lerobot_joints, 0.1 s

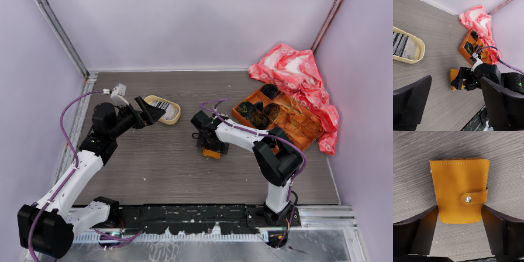R joints 42 106 70 -42 17 56, 279 -85 30, 34 -9 -94, -27 -96 -1, 77. L joints -16 62 45 1 20 -39, 322 133 252, 78 -58 -25, -29 -67 68, 89. Camera -158 -29 966, 49 1 -87, -1 -100 -2
{"right_j1.pos": 41.8, "right_j2.pos": 105.5, "right_j3.pos": 69.6, "right_j4.pos": -42.2, "right_j5.pos": 17.2, "right_j6.pos": 55.6, "right_grip.pos": 87, "left_j1.pos": -15.7, "left_j2.pos": 61.7, "left_j3.pos": 45.3, "left_j4.pos": 1.1, "left_j5.pos": 20.2, "left_j6.pos": -38.8, "left_grip.pos": 100}

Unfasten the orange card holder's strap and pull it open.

{"right_j1.pos": 42.2, "right_j2.pos": 106.6, "right_j3.pos": 70.0, "right_j4.pos": -41.9, "right_j5.pos": 20.7, "right_j6.pos": 57.5, "right_grip.pos": 80, "left_j1.pos": -15.7, "left_j2.pos": 61.7, "left_j3.pos": 45.3, "left_j4.pos": 1.1, "left_j5.pos": 20.2, "left_j6.pos": -38.8, "left_grip.pos": 100}
